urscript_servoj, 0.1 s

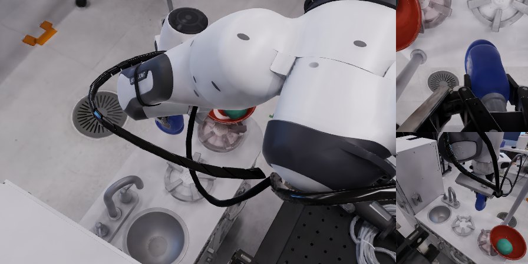R joints 15 69 -24 -87 58 156 -47, 680 -99 198, 18 -1 -98, -5 100 -2, 43. Camera 296 347 1088, 28 -42 -86, -83 -56 0
servoj([0.2654, 1.2091, -0.4185, -1.5206, 1.0037, 2.7187, -0.8259])
rq_move(129)

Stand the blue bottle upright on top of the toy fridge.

servoj([0.3865, 0.9861, -0.4457, -1.7442, 0.9655, 2.6973, -0.8705])
rq_move(243)
